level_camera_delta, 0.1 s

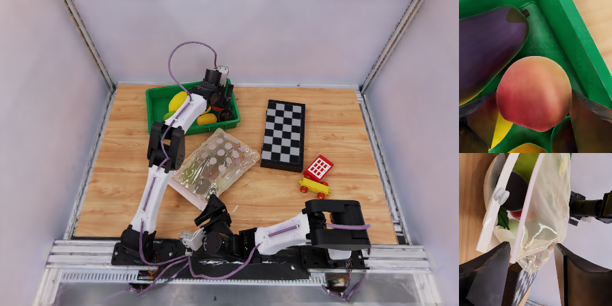R -48 852 316, -52 35 78, -18 -94 29, 46. L -42 905 791, 21 68 70, 96 1 -29, 71. Camera 959, 0 86 51, 100 -1 0

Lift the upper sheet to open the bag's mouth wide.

R500500500500500500499 L482431488504500498473
